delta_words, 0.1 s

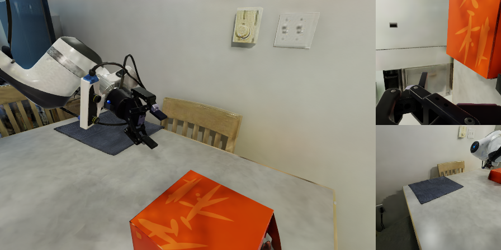R -63 210 409, 76 36 -54, -29 93 21, 88. Camera 416, 1 41 91, 100 -3 0

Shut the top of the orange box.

done
